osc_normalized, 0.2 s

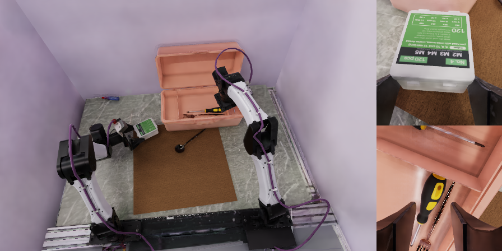R 509 -198 139, 34 -26 -90, -92 -30 -25, 44. L 438 231 59, 48 -87 -14, -87 -49 0, 81. Camera -117 5 946, 55 -3 -84, -8 -100 -2

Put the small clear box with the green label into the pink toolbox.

[0.018, -0.012, 0.047, -0.056, -0.055, 0.054, -0.04, -0.003, 0.001, 0.136, 0.006, -0.003, 0.051, 0.05]
